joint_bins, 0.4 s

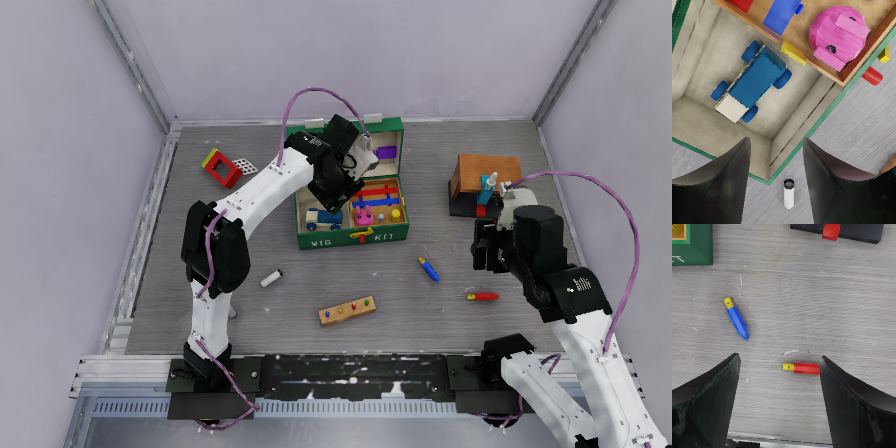R joints 14 40 50 -51 6 5, 208 -273 215, 76 7 -64, 9 -100 0, 59. L joints -36 116 108 -60 2 17, 363 47 144, 26 -24 -94, -79 -61 -6, 38. Camera -159 17 955, 50 2 -87, 0 -100 -2

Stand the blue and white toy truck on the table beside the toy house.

128 128 128 128 128 128 172 139 141 133 130 157 203 201
